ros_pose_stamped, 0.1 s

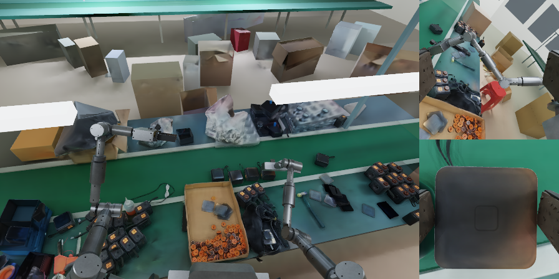R 767 -377 80, 50 -1 -86, 0 -100 1, 74. L 561 205 558, 0 -99 -15, -77 -10 64, 78. Camera -120 46 1252, 70 -1 -71, 2 -100 3
right_pose: {position: {x: 0.7666, y: -0.3766, z: 0.0801}, orientation: {x: 0.965, y: 0.001, z: 0.260, w: 0.003}}
right_gripper: {position: 0.0737}
left_pose: {position: {x: 0.5611, y: 0.2052, z: 0.5578}, orientation: {x: 0.689, y: -0.319, z: 0.276, w: 0.589}}
left_gripper: {position: 0.0780}

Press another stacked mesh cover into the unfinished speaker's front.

right_pose: {position: {x: 0.7699, y: -0.3790, z: 0.0752}, orientation: {x: 0.966, y: 0.002, z: 0.260, w: 0.005}}
right_gripper: {position: 0.0689}
left_pose: {position: {x: 0.5612, y: 0.2052, z: 0.5575}, orientation: {x: 0.689, y: -0.319, z: 0.276, w: 0.589}}
left_gripper: {position: 0.0778}
